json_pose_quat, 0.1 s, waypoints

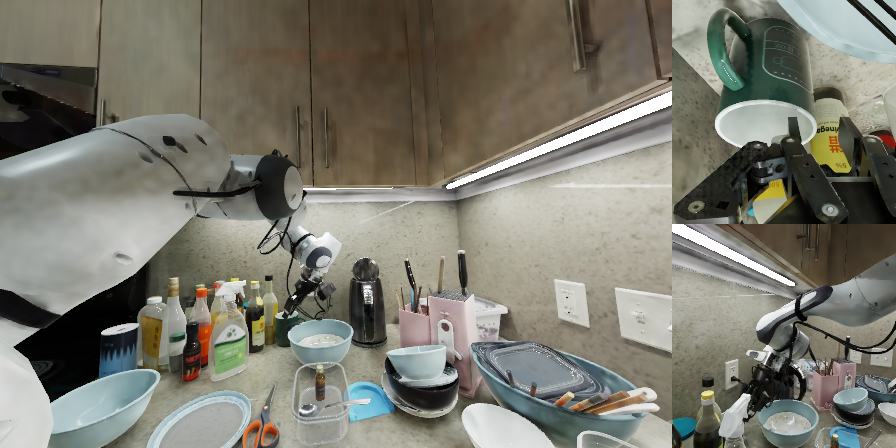R 660 353 127, -17 53 -83, -96 -29 1, 35. Camera 55 -248 403, 85 52 8, 53 -85 -3
{"arm": {"position": [0.660, 0.353, 0.127], "rotation": [0.171, -0.768, 0.571, 0.235], "gripper": 0.035}}

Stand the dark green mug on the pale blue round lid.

{"arm": {"position": [0.659, 0.354, 0.132], "rotation": [0.157, -0.786, 0.553, 0.227]}}
